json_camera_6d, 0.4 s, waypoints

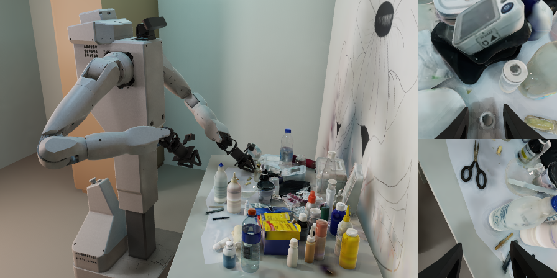R -60 114 1750, 59 58 56, 76 -14 -64, 47. L 233 160 2053, 72 69 -3, -35 33 -88, 34. Camera 886, 0 -94 -34
{"right": {"position": [-0.060, 0.114, 1.750], "rotation": [0.293, -0.800, 0.523, 0.756, -0.141, -0.639], "gripper": 0.047}, "left": {"position": [0.233, 0.160, 2.053], "rotation": [0.598, -0.643, -0.479, -0.353, 0.326, -0.877], "gripper": 0.034}}

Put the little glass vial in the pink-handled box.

{"right": {"position": [-0.060, 0.114, 1.750], "rotation": [0.285, -0.801, 0.526, 0.760, -0.146, -0.634], "gripper": 0.048}, "left": {"position": [0.233, 0.161, 2.053], "rotation": [0.597, -0.646, -0.476, -0.355, 0.319, -0.879], "gripper": 0.007}}
